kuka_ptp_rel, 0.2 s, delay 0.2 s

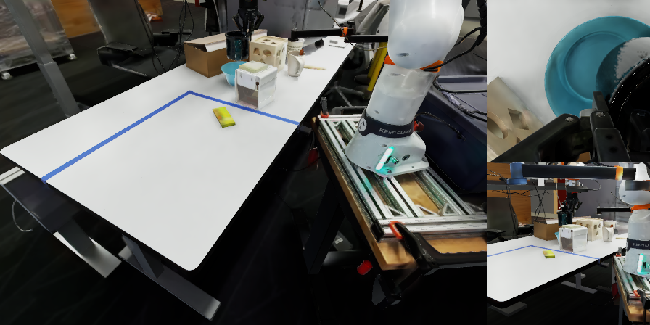R joints -40 24 -22 -99 11 121 6, 565 330 196, -1 -1 -100, -29 96 0, 13. Camera -529 407 466, 75 -5 -66, -5 -100 1

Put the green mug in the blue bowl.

PTP_REL {A1 0.20, A2 0.05, A3 -0.22, A4 0.07, A5 0.12, A6 -0.06, A7 -0.05}
GRIP(0.1)
